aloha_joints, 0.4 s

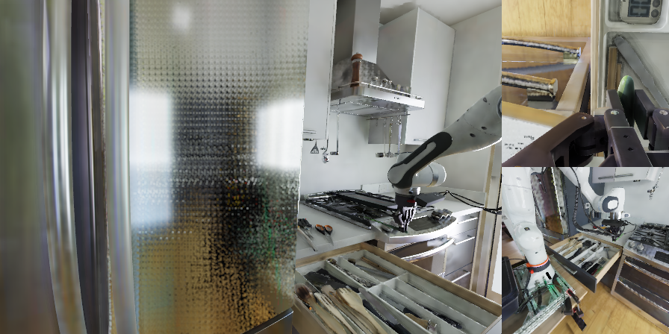R joints -6 7 -16 -124 -2 137 -26, 529 -228 89, 5 -10 -99, -7 99 -11, 16. Camera -46 730 429, 93 -35 -9, -35 -94 3
[-0.105, 0.124, -0.282, -2.168, -0.043, 2.390, -0.448, 0.18]

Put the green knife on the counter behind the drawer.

[-0.110, 0.383, -0.233, -1.823, 0.047, 2.279, -0.456, 0.00]
